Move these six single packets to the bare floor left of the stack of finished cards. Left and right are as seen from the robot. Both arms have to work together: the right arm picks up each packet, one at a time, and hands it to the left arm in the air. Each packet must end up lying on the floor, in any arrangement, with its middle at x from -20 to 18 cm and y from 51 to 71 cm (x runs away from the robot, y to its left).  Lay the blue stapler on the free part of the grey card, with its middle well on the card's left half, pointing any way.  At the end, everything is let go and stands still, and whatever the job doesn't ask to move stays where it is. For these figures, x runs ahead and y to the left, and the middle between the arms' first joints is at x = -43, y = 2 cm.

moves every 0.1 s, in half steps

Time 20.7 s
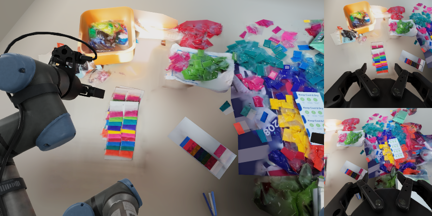C562 R621649304513589544597498477088 L440651348514589543597497476088

L507500501500506500500
L527498504499520501500
L557498507497542503500
L585496509496562504500
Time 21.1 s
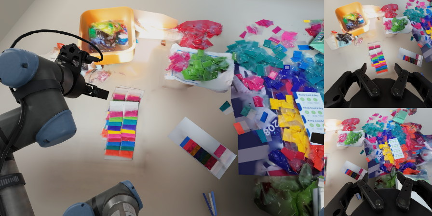C562 R621649304513589544597498477088 L446650348519590540592498460088

L609496507496578504500
L625494503497588503500
L637496496499594501500
L640496487500596500500
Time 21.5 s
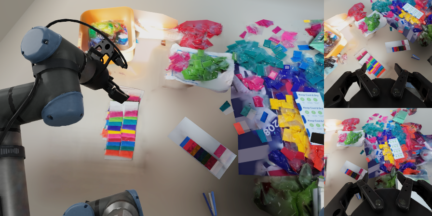C562 R621649304513589544597498477088 L469650348535591523557499418088

L637498479501594499500
L625498473504586496500
L608498474503574494500
L584498475503556494500
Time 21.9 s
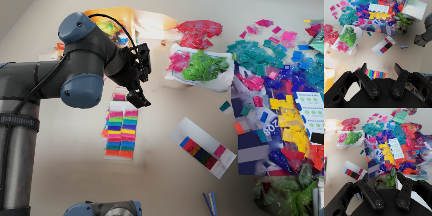C562 R621649304513589544597498477088 L489649345544590505512500401088

L553500485500536497500
L524500492501516499500
L506500500
hold
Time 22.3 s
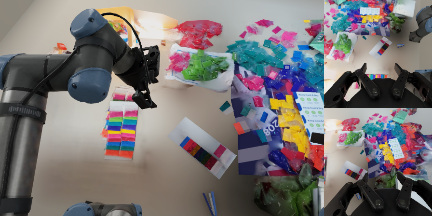C562 R621649304513589544597498477088 L495649343545589498496500400088

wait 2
R500502506
R501508523496502502500
R500518550494504503500
R500532578490506504500
R504546600487508505500
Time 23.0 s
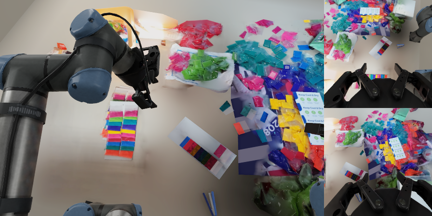C562 R621653313512591540597498475088 L495649343545589498496500400088

R508564619483510506500
R511586633482512507500
R514610641480514509500
R520632644479514510500
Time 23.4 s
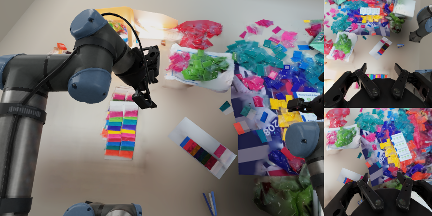C562 R623669337510595528595499468088 L495649343545589498496500400088

R526652641479516510500
R528670632479516510500
R531684621479516510500
R533692604479514510500
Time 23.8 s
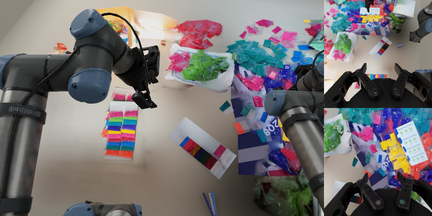C562 R628701361506599514591500459088 L495649343545589498496500400088

R532694586480514509500
R528688566482514507500
R525670549485512507500
R523644533489510506500
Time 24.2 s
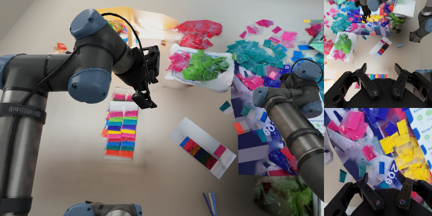C562 R633734373502600503588500452088 L495649343545589498496500400088

R519610521492508506500
R512570511494506503500
R506530506
R501508501
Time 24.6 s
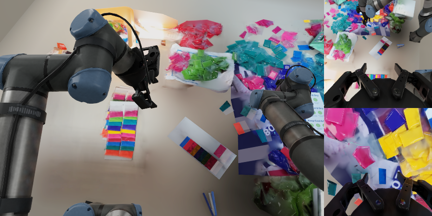C562 R635745375500600499586500449088 L495649343545589498496500400088

hold
hold
hold
R500502500500500500461 L500500500500500500466
R500504500500500500461 L500500500500500500466
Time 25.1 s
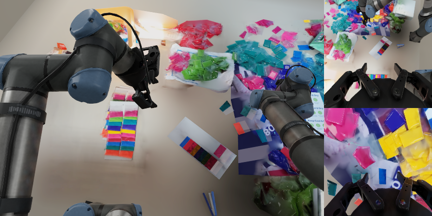C562 R635745375500600500586500449078 L495649343545589498496500400077

R501506499500500500462 L500500500500500500468
R501508499500500500479 L500500500500500500486
R501506499500500500495
R500506500
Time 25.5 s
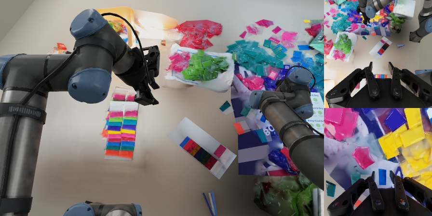C562 R635746375500600500586500449048 L495649343545589498496500400054

R500504497
R500506497
R500506497
R500504500
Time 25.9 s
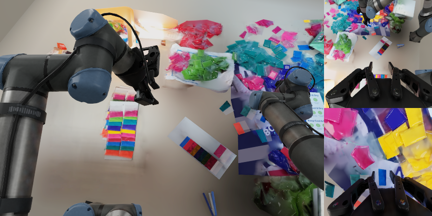C562 R635747374500600500586500449048 L495649343545589498496500400054

R500504500500500500460
R500500500500500500460
R500500500500500500460
R500500500500500500471
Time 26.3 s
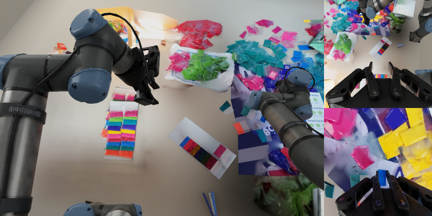C562 R635748374500600500586500449025 L495649343545589498496500400054

R500500500500500500475
R500500500500500500475
R500476500500500500475
R499454499
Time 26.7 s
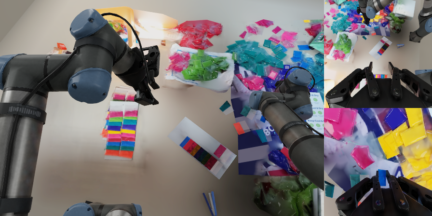C562 R635746374500600499586500449025 L495649343545589498496500400054

R466428489497508503490
R432422482496518507490
R402420475496524510490
R400428471496524510490
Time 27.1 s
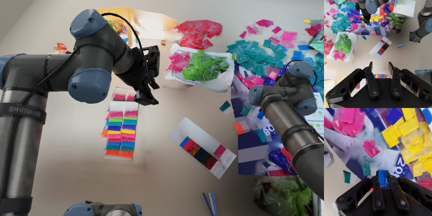C562 R623733371495600497580502440025 L495649343545589498496500400054

R396432470496522510490
R396432470495522511490
R396430470495522511490
R396430470493524510490
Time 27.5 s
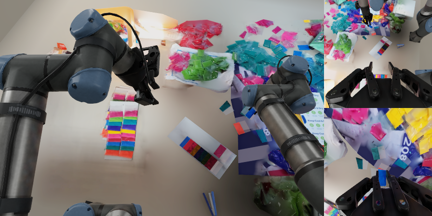C562 R604720365488599495570505429025 L495649343545589498496500400054

R396432470495524509490
R396432470496522510490
R397432468496522510490
R395430468495522511490
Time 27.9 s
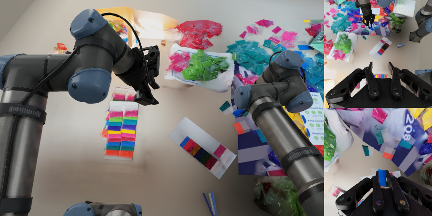C562 R586708360482598494559506419025 L495649343545589498496500400054

R395432468493524510490
R396432470495522511490
R397432468496522510490
R397430468495522511490
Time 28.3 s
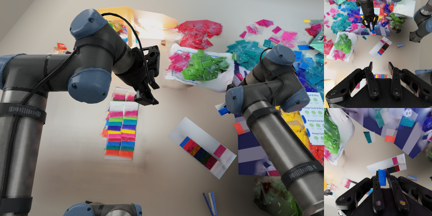C562 R569697355475597494548507412025 L495649343545589498496500400054

R396430467493524510490
R396430470493524510490
R395430471496522510490
R396430473496522510490
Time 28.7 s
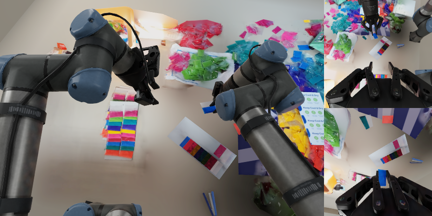C562 R548684349467594494532505405025 L495649343545589498496500400054

R395430474496522510490
R395428474495524511490
R395430477495524511490
R393428478495524511490
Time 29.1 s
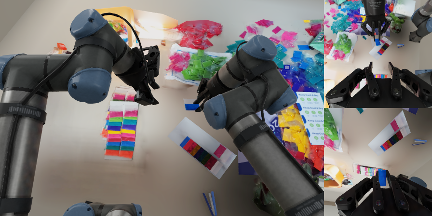C562 R529671344461592497517504401025 L495649343545589498496500400054

R392428483496522510490
R392428485496522510490
R405436492496522510490
R416444498495522511490
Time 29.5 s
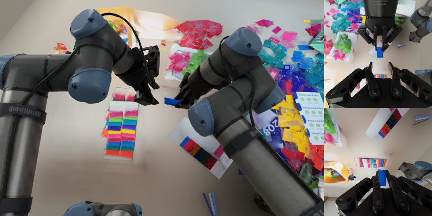C562 R511659342455589500502501400025 L495649343545589498496500400054

R435458501496514507490
R446466501499506504490
R463478501
R475484501
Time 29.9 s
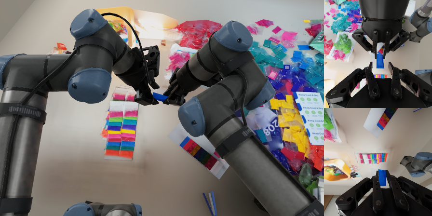C562 R502654342453588501498500400025 L495649343545589498496500400054

R487492502
R494496500
hold
hold
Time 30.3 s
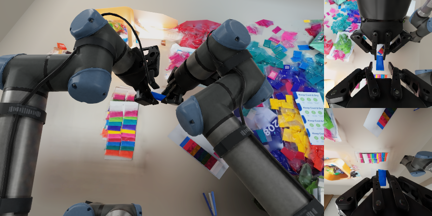C562 R501653343453588501498500400025 L495649343545589498496500400054

L500500500500500500460
L500500503500500500460
L500500503500500500460
L500500503500500500466
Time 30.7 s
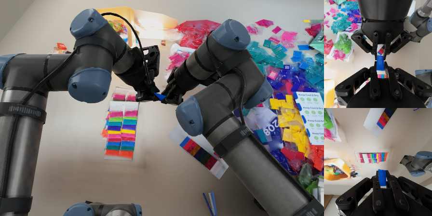C562 R501653342453588501498500400025 L495649343545589498496500400026

L500500500500500500475
L500500500500500500475
R500498500500500500529 L500500500500500500475
R500498500500500500529
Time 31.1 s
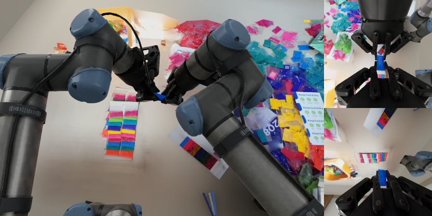C562 R501653342453588501498500400030 L495649343545589498496500400025

R500498500500500500529
R500502500500500500520
R500502500500500500506
hold
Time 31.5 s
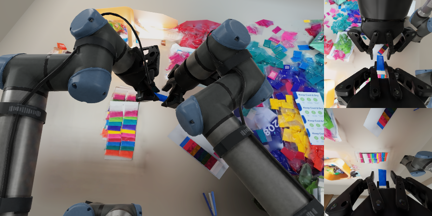C562 R501653343452588501498500400054 L495649343545589498496500400025

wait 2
L493506507
L472526529497498500490
L436558558496496499490
L399592583493494499490
L363618594493494496490
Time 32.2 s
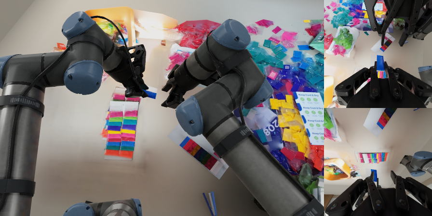C562 R501653343453588501498500400054 L482661354546589497499497400025

L331640593493494493490
L304660578491492489490
L285672554493492485490
L276678523495490482490
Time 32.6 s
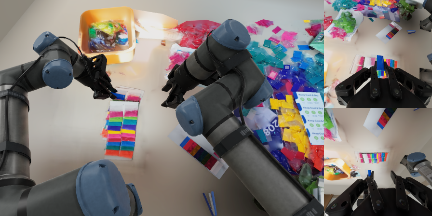C562 R501653343452588501498500400054 L446690367553585495503492400025

L278678492498488479490
L293674462502486477490
L315664436504486476490
L343648419509486476490
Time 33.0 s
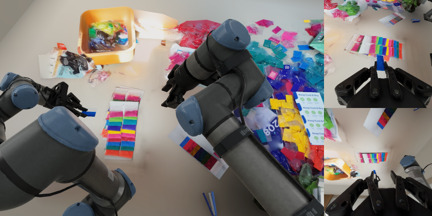C562 R501653343452588501498500400054 L409721359564576501510493401025

L374630412511488477490
L403608416514488480490
L429586427512488484490
L452562443510490487490
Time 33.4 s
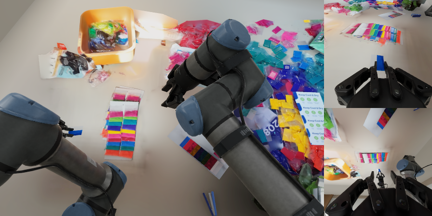C562 R501653343452588501498500400054 L393738346572568511517498401025

L474538464507494493490
L490516485
L498504496
hold
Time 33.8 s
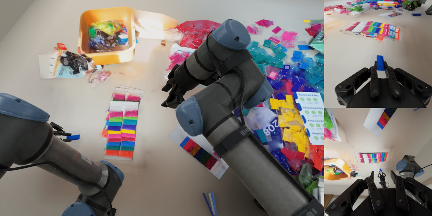C562 R501653343452588501498500400054 L390743341574566515519500402025

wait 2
R523522516497508497500
R589586560491532489500
R689674609484564476500
R655642584487552482500
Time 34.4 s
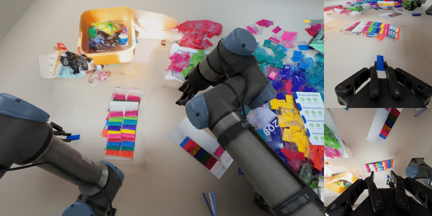C562 R520671354461592506475496403054 L390743341574566515519500402025

R715678576484566479500
R791722554480586475500
R763698541481576476500
R771692491481578476500
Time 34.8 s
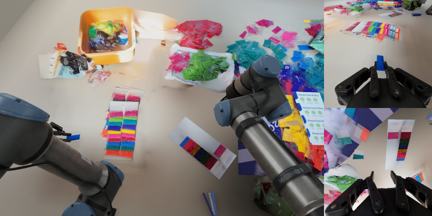C562 R564705363478597510434492425054 L390743342574566515519500402025

R796700440480584475500
R762676440480574478500
R712640412483562483500
R676616403484556485500
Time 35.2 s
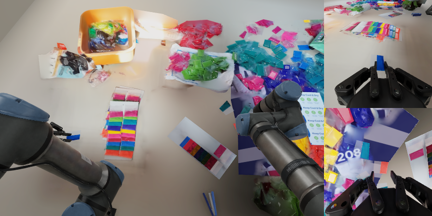C562 R609735351494600504408496462054 L390743342574566515519500402025

R655602410488548486500
R575548450494524492500
R525516482499508499500
R519512485499508499500
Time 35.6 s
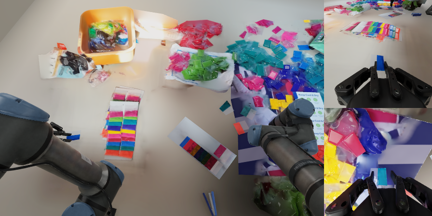C562 R625746341500600500402500479054 L390743342574566515519500402025

hold
hold
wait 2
R500500500 L500502500
R500502500 L500504500
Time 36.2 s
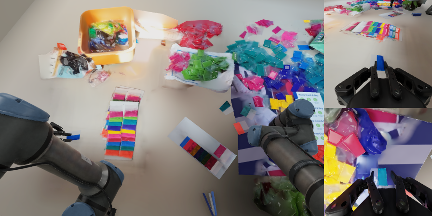C562 R625746341500600501402500479054 L390743342574566515519500402025

R501504499 L500506500
R500506497500498500500 L500506500
R500508497 L501506499
R500508497 L501506499
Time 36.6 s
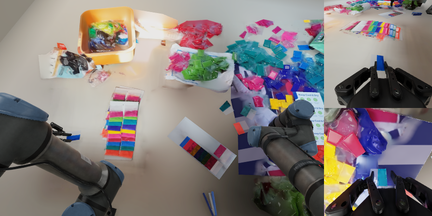C562 R625747341500600501402500479054 L390744342574566515519500402025

R500508497 L501506499
R501508496 L501504499
R501506499499498501460 L501502499500500500529
R501502499499498501460 L501500499500500500529
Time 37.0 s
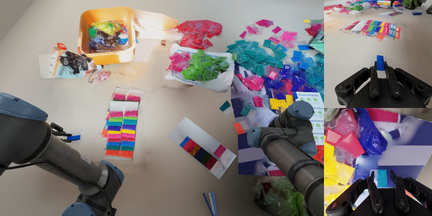C562 R625748341500600501402500478044 L390745342574566515519500402030

R500500500500500500460 L500500500500500500529
R500500500500500500465 L500500500500500500518
R500500500500500500471 L500500500500500500505
R500500500500500500471
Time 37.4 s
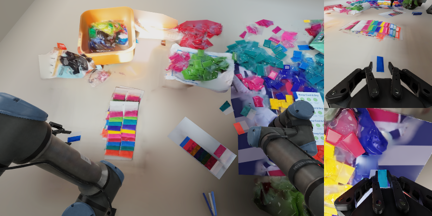C562 R625747341499600501403500478029 L390745342574566515519500402054

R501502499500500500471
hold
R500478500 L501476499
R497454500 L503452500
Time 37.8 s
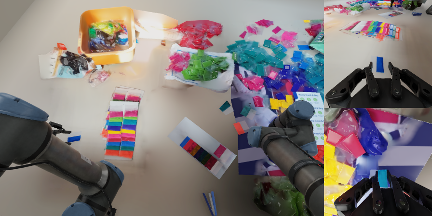C562 R625746340499600500403500478029 L390743341574566515519500402054

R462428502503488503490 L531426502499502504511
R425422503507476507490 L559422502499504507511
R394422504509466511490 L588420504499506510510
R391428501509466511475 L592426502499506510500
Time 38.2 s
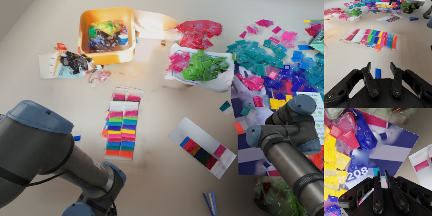C562 R612732341495600504407496464013 L401729342572569512517500401065

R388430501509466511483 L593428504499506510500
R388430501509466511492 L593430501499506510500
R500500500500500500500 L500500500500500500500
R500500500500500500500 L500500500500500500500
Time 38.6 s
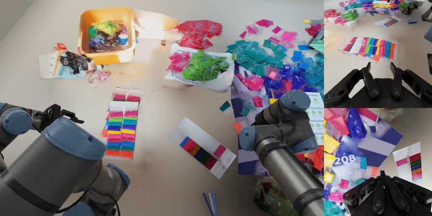C562 R600725341490599506412494453000 L411722342569571510514500401065

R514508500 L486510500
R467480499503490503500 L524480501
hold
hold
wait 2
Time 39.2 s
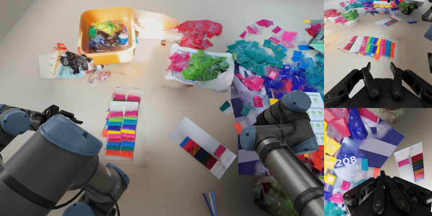C562 R599724341490599506413494452000 L412721342569572510514500401065

R500500500500500500540
R500500500500500500540
R500500500500500500540
R500500500500500500539
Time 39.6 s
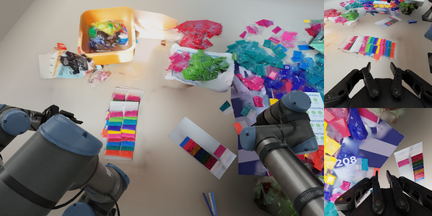C562 R599724341490599506413494451035 L412721342569572510514500401065

R500500500500500500526
R500500500500500500513
hold
hold
R523524511497504497500
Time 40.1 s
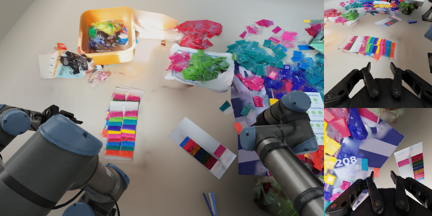C562 R599724341490599506413494451054 L412721342569572510514500401065

R574582527493512490500
R621636535487520482500
R614632526488520483500
R564572511493512490500
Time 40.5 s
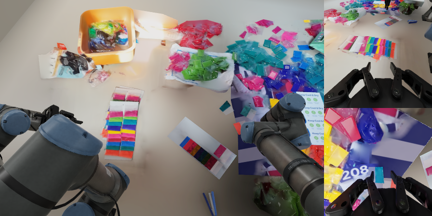C562 R616744346499600500408499461054 L412721342569572510514500401065

R518520504
hold
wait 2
R500504500
R501506499
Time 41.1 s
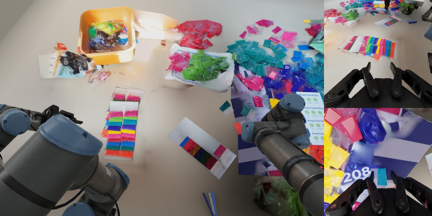C562 R618746346500600500408500462054 L412721342569572510514500401065

R501506499
R501506499
R501506499
R501508499
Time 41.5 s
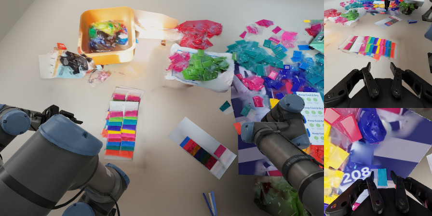C562 R618746346500600500408500462054 L412721342569572510514500401065

R501508499
R501508499
R501506499
R501506499
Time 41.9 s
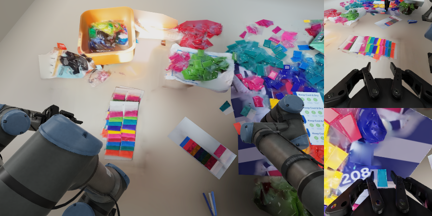C562 R618747346500600500408500462054 L412721342569572510514500401065

R501504499500498500460
R501504499500498500460
R501502499500498500460
R501502499500500500464
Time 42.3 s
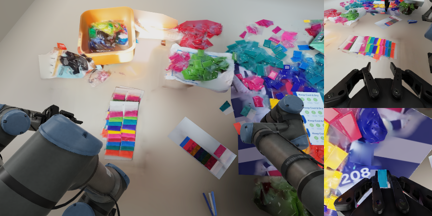C562 R618748346500600500408500461030 L412721342569572510514500401065

R501500499500500500471
R501500499500500500471
R500500500500500500471
R500478500 L500482500
R500454500 L500464500
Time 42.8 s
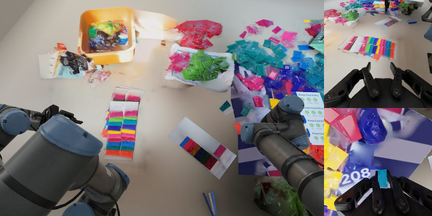C562 R618746346500600500408499461029 L412719342569571510514500401065

R475422501504490504490 L518438501500502503500
R448408500507480507490 L537430502500504506500
R442428500506480508490 L540444502500504506500
R459458500503488506490 L527466501
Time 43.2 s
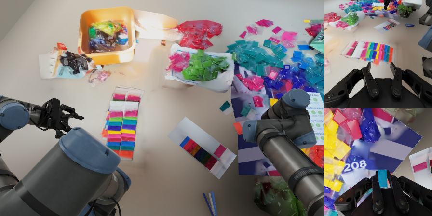C562 R611733345496600502412497453029 L417709342568573509513500401065

R473478502503492503490 L520482500
R470476502503492503490 L520482500500500503500
R470478499503492503490 L520484502
R470478499502492504490 L521484501500502503500
